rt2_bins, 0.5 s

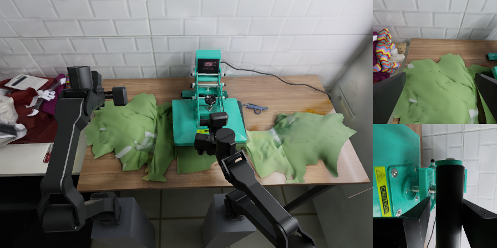R 282 -151 201, 96 15 -25, 26 -1 97, 31. L 353 229 293, 78 0 -63, 0 -100 1, 86. Camera -182 -36 895, 55 -3 -83, -4 -100 0

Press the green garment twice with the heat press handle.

0 128 128 121 128 127 129 164 128 128 128 128 128 128 0
